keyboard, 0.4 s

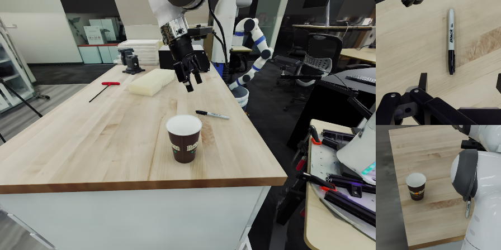R 29 209 552, 37 92 -16, -39 0 -92, 88. Camera 317, 0 56 83, 100 1 0

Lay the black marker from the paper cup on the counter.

> r1
